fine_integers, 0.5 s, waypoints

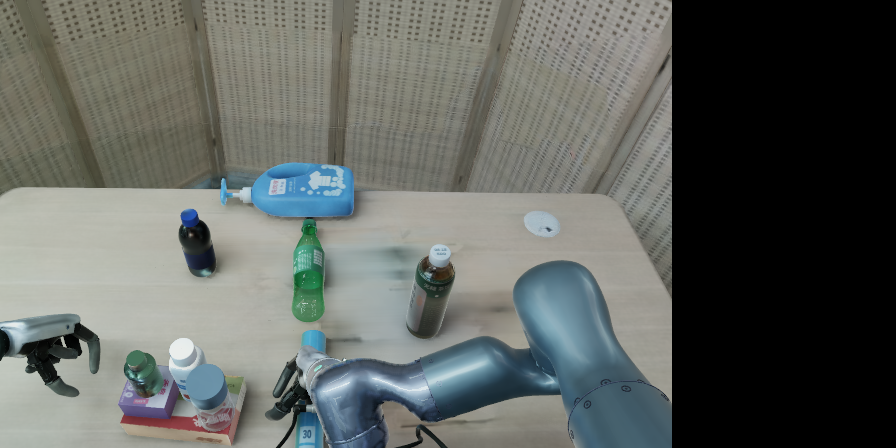R 314 57 77, -12 88 -45, 89 -10 -44, 38, tips -41 90 115, -60 124 132, -60 81 85, -71 68 75, -75 71 47. L 347 345 81, -39 -56 -73, 92 -15 -38, 41, tips -11 89 122, 4 125 139, 8 93 80, 28 73 79, 49 83 86. Camera -12 -20 827, 67 -1 -74, 1 -100 2
31424,5718,7746,-17257,-11776,-5693,3819,-4121,8972,11476,-6007,12434,13240,-5984,8114,8489,-7058,6819,7544,-7473,7117,4675,34696,34522,8146,20039,19548,-10840,4096,-1082,8891,12168,384,12542,13878,773,9299,7952,2774,7296,7912,4949,8332,8555

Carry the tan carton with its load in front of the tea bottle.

31916,11418,2690,-17579,-12562,-4781,3726,-4122,8971,11477,-6007,12437,13240,-5984,8114,8489,-7058,6819,7544,-7473,7117,4675,34284,28623,2367,20000,19533,-10854,3892,-1081,8886,12173,383,12548,13879,773,9299,7952,2773,7297,7912,4948,8332,8554
